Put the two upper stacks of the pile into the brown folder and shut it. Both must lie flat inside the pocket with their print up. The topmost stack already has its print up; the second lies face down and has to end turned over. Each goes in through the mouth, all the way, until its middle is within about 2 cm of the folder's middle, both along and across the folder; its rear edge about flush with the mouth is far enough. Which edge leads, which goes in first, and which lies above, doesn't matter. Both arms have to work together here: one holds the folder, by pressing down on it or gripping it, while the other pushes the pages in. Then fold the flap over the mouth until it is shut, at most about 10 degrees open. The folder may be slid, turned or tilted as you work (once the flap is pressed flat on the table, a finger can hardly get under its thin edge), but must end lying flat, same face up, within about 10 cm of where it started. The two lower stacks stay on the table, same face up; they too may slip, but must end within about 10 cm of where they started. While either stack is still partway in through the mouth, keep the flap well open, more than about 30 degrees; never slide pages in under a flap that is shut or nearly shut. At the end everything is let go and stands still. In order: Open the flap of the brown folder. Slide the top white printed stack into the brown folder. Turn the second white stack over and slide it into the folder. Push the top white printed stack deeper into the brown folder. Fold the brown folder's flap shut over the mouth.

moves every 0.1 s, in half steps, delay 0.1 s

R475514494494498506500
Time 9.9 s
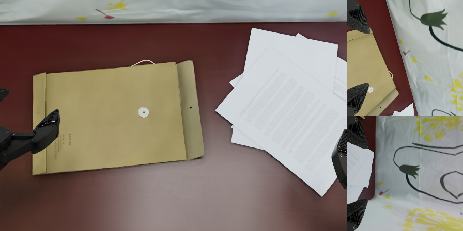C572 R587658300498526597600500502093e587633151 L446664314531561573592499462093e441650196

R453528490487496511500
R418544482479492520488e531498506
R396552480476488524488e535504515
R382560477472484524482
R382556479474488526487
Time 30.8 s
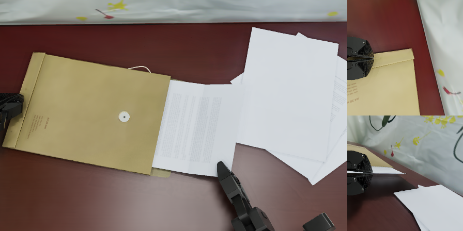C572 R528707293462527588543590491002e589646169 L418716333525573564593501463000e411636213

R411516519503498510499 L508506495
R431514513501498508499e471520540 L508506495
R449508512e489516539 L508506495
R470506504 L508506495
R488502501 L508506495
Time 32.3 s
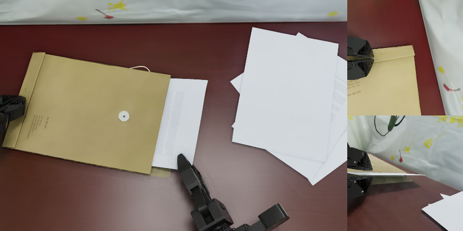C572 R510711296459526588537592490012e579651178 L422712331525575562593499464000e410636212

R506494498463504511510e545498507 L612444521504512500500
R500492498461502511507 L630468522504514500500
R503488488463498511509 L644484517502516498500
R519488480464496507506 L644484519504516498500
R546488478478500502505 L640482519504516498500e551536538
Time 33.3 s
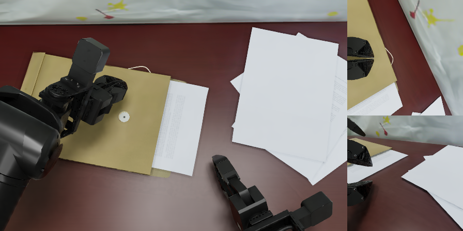C572 R530710294468557576522582447028e592648174 L481704336536576554583501444000e427646230

R567500531502546502505 L642482517502516498500
R542508521500548500500 L640482519502516498500
R509512513500546504500e413514515 L642482515502514498500
R503514508500546504500e414514529 L642482515502514498500
R491508511500538502500 L642482515502516498500
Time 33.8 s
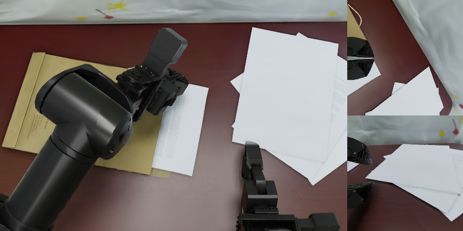C572 R545711301503556583498583444033e576650174 L514703339542577548576500435000e444649243

R491508511500534502500 L638482515502516498500
R494506506500518500500e498518552 L629486514502514498500
R485498507e523512534 L623490514502512498500
R494498502 L599504514502508498500
L581512512502506498500
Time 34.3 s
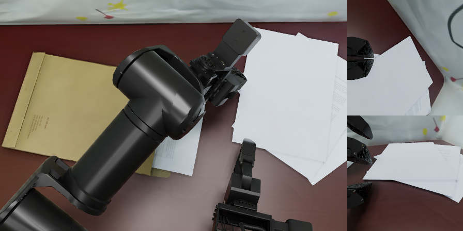C572 R544712303518555581488583446033e569653183 L544703341547577543568500426000e463646255

Re522506520 L559530509e530482524
Re528508528 L553538510e526482522
R496496504 L537540511
L539534507
L527514506
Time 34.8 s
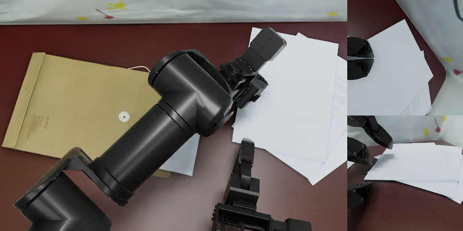C572 R544712303518555581488583446033e572654186 L556713343547578542567500425000e471643259

Re518504519 L516496505e503492510
Re518504519 L511486507e497494510
R498496504 L505486510
L507490508
L509488507
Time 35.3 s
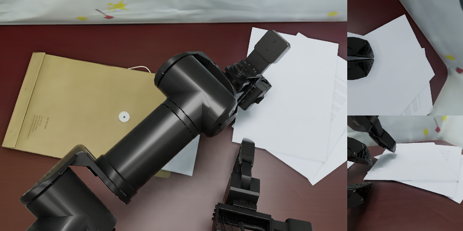C572 R544712303518555581488583446033e574654188 L558715343547578542566500425000e472642260

L506490504
L506492502
L504498502
hold
hold
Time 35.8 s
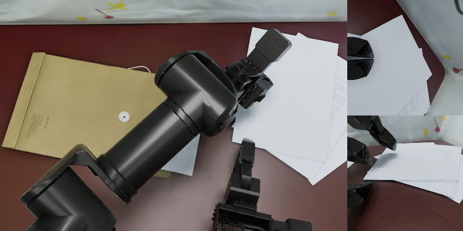C572 R544712303518555581488583446033e574654188 L559714343548577542566500425000e472641260

hold
R500506500494500502500 L502502500
R500514502490500503500 L500508500
R500510506 L500512500
R502512504494500500500e518504531 L498516498
R500518502490498501500e523506538 L500518498e489492513
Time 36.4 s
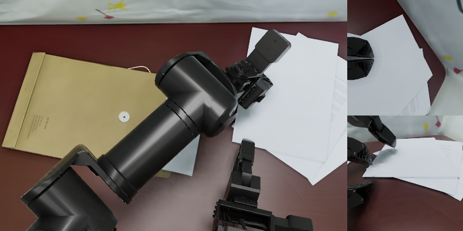C572 R544715303517560578486580442033e575654190 L559716344548577543566500425000e473641260

R498514506492496501500 L500516498e485490517
R500512500 L488516505
R500512494 L492512503
R499512492 L492512501
R499510492 L492512499
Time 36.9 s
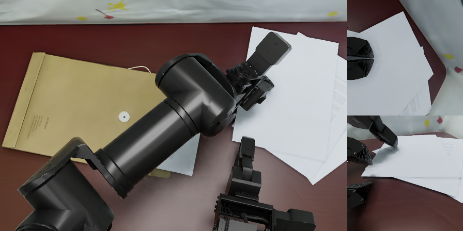C572 R544715305516562577487579440033e578655194 L560717344549576543566500425000e472640262

R499510492 L492512497
R499510492 L492510495
R499510492 L492510495
R499510492 L492510495
R500500500500500500500 L500500500500500500500
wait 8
R500504500
R500504500
hold
hold
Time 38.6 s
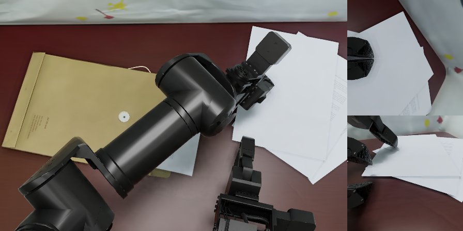C572 R544715305516562577486578440033e578655195 L560717344549576543566500425000e472640262

R500506498
R500506498
R500506498
R500504498 L500502500
R500504498
R500504498
R500500500 L500500500
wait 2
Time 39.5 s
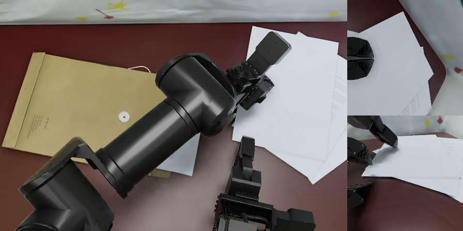C572 R544715305516562577487579440033e578655195 L560717344549576543566500425000e472640262

hold
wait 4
R501500508
R501500516498498500500
R504500524
R508500527e513502533
